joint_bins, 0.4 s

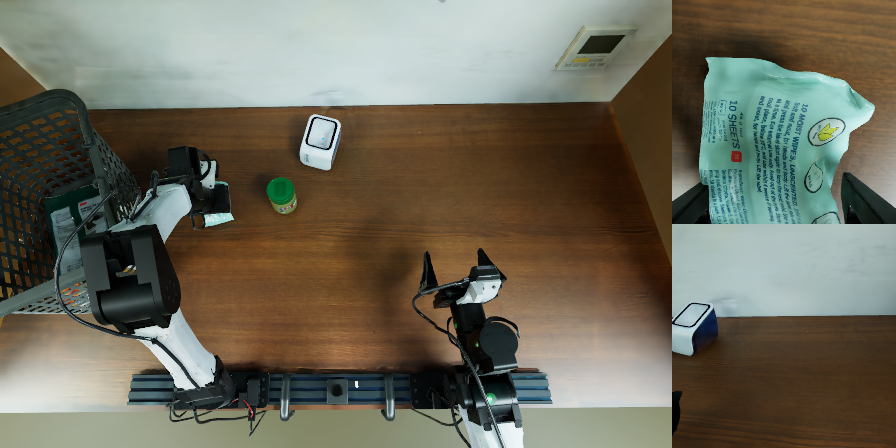R joints 4 1 1 -5 0 4, 244 -227 186, 99 9 -7, 9 -99 -6, 100. L joints 9 116 75 -29 1 4, 441 317 26, 34 3 -94, 9 -100 0, 61. Camera 49 -7 860, 37 1 -93, 0 -100 -2

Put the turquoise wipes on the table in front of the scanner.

128 128 128 128 128 128 254 128 129 129 127 128 128 70
